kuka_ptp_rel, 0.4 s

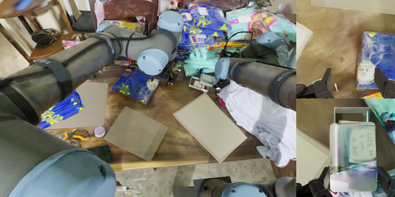R joints -96 -106 -114 -45 104 -71, 528 -431 84, 11 23 -97, 90 -43 0, 73. L joints -119 -113 -87 -70 90 -184, 488 -117 167, -1 1 -100, 44 90 0, 66. Camera 77 -3 766, 48 -8 -87, -9 -100 4

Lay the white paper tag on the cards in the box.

R: PTP_REL {A1 3.79, A2 -2.73, A3 -0.63, A4 4.30, A5 -0.37, A6 3.86}
R: GRIP(55.2)
L: PTP_REL {A1 0.03, A2 -0.05, A3 0.02, A4 -0.02, A5 0.00, A6 0.02}
